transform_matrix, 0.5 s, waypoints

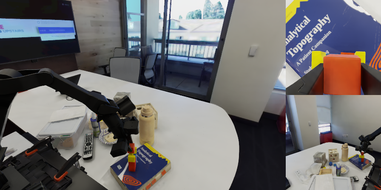R 370 -271 177, 23 -35 -91, -90 -43 -7, 26. Camera 6 -543 644, 78 45 -43, 49 -87 -1
matrix: 0.371 -0.899 0.234 0.370 -0.832 -0.434 -0.347 -0.271 0.413 -0.066 -0.908 0.177; gripper: 0.026

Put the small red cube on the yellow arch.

matrix: 0.369 -0.900 0.233 0.373 -0.833 -0.431 -0.347 -0.267 0.413 -0.066 -0.908 0.169; gripper: 0.021
